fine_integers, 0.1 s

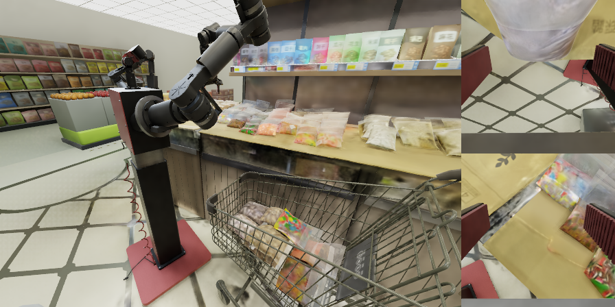R 388 24 255, 43 52 -73, 86 -48 17, 83. L 202 644 149, -12 -4 -99, 33 -94 0, 86. Camera -266 -973 360, 58 71 -40, 78 -63 0
38802,2388,25460,-23085,-14551,-10202,8314,20229,64410,14940,30672,5241,-1973,8560

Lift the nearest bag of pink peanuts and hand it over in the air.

38774,2401,25471,-23083,-14551,-10194,8560,20058,64263,13547,30717,5179,-1922,8560
